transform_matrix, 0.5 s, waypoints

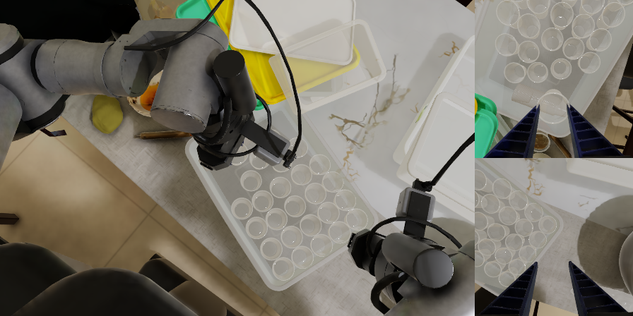R 317 -204 150, 25 7 -97, 26 -96 0, 46. L 325 85 125, 2 -25 -97, -100 -10 0, 39. Camera 186 -15 821, 19 13 -97, 57 -82 0
right matrix: 0.932 0.263 0.251 0.317 0.253 -0.965 0.071 -0.204 0.261 -0.003 -0.965 0.150; gripper: 0.046
left matrix: 0.093 -0.995 0.019 0.325 -0.964 -0.095 -0.250 0.085 0.250 0.005 -0.968 0.125; gripper: 0.039

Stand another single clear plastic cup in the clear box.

right gripper: 0.047
left matrix: 0.066 -0.998 0.021 0.327 -0.968 -0.069 -0.242 0.082 0.243 -0.005 -0.970 0.094; gripper: 0.038
